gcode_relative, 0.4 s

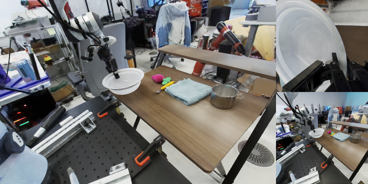R 443 323 92, 0 -57 -82, 1 82 -57, 12. Camera 182 -333 427, 42 72 -55, 81 -57 -14

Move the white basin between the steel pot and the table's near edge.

G91 G1 X0.4 Y0.3 Z0.9 A0.0 B0.1 C0.0 S0.0
